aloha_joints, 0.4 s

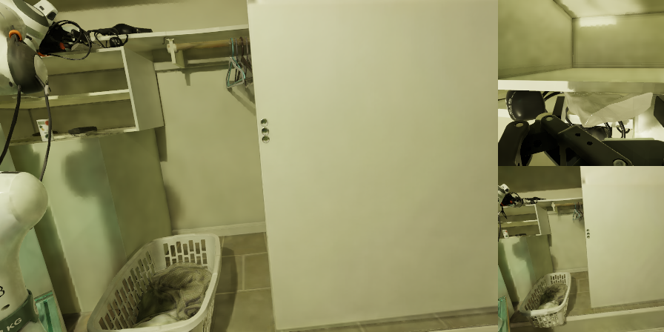R joints 64 24 7 -48 -54 134 49, 713 -400 1195, 56 -80 -21, 82 57 1, 87. Camera -608 -104 859, 72 -66 -22, -69 -72 -9
[1.110, 0.425, 0.119, -0.829, -0.946, 2.345, 0.864, 1.00]

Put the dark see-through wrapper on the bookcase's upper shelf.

[1.111, 0.439, 0.121, -0.798, -0.942, 2.312, 0.845, 1.00]
